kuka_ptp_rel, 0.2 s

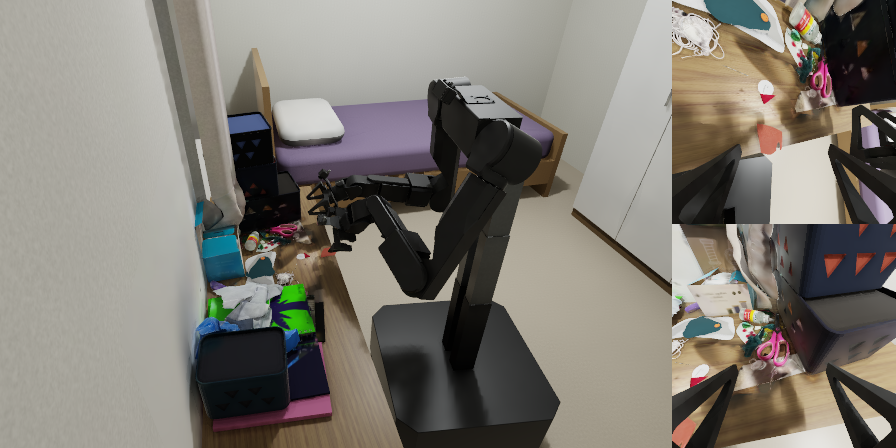R joints 4 5 0 -104 -5 0 32, 444 -227 99, 92 1 -38, 1 -100 -1, 99. L joints 30 -11 -65 105 76 70 -22, 392 -58 78, 53 -41 -75, 2 -87 49, 99. Camera 496 1074 904, -9 -82 -56, -99 11 0

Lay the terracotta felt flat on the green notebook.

R: GRIP(60.2)
L: PTP_REL {A1 1.44, A2 0.49, A3 -0.87, A4 -0.96, A5 0.86, A6 1.58, A7 -1.69}
L: GRIP(64.5)
